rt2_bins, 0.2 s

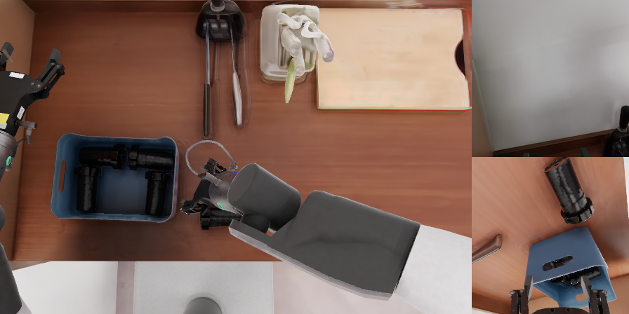R 378 -41 147, 14 43 -89, -87 48 9, 66. L 571 207 288, 96 -16 -23, -17 -99 0, 70. Camera 320 -111 849, 16 0 -99, 0 -100 0

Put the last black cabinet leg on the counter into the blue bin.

0 121 116 122 136 127 150 17 128 128 128 128 128 128 0
